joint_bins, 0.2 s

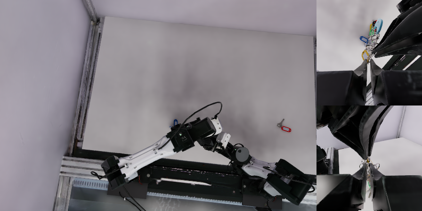R joints 56 91 20 85 -11 4, 191 46 199, 36 90 25, 93 -37 -1, 1. L joints -57 83 84 -66 -11 10, 197 73 219, 37 -26 -89, -86 -46 -23, 3. Camera 11 173 1369, 23 3 -97, 11 -99 0

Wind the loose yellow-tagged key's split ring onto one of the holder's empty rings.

128 127 128 127 128 128 0 127 141 142 113 125 122 0
